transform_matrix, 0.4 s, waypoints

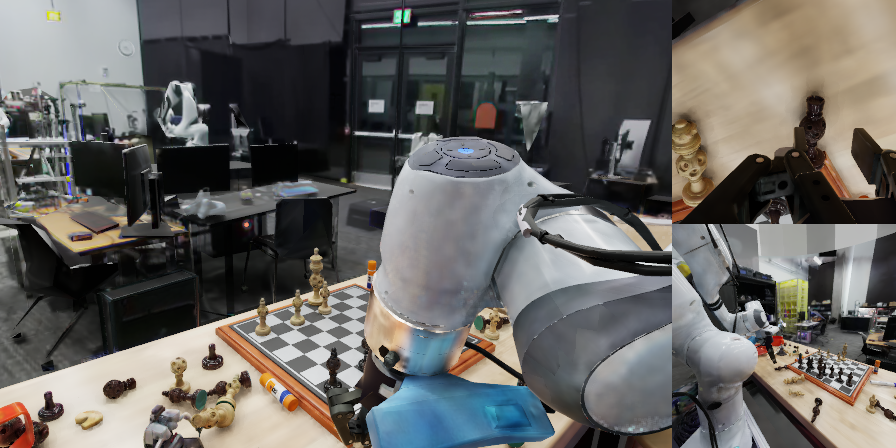R 302 163 69, 25 -14 -96, 48 88 0, 35. Camera 58 465 412, 72 -65 -24, -67 -74 3
matrix: -0.842 0.477 0.251 0.302 0.458 0.879 -0.135 0.163 -0.285 0.001 -0.958 0.069; gripper: 0.035

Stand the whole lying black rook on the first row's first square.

matrix: -0.838 0.476 0.267 0.300 0.456 0.879 -0.139 0.161 -0.301 0.005 -0.954 0.068
